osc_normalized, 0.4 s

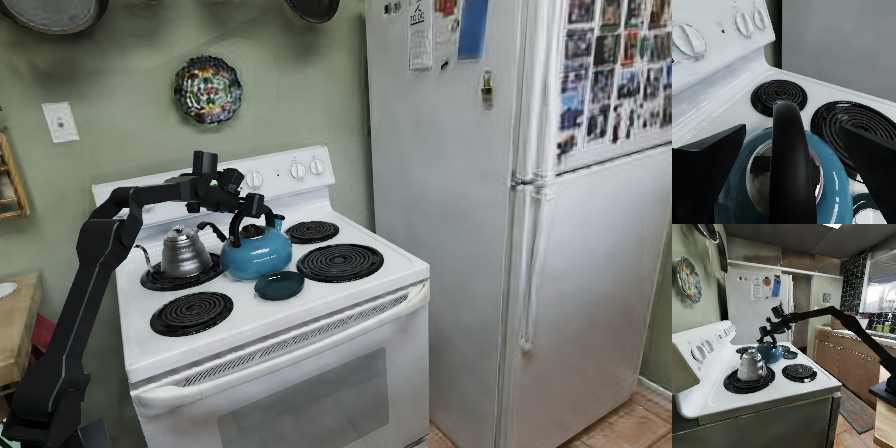R 548 385 178, 84 28 -47, 32 -95 2, 86. Camera 82 -663 543, 54 76 -36, 80 -60 -8

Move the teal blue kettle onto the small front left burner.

[-0.007, 0.003, 0.004, -0.008, -0.002, -0.003, 0.83]
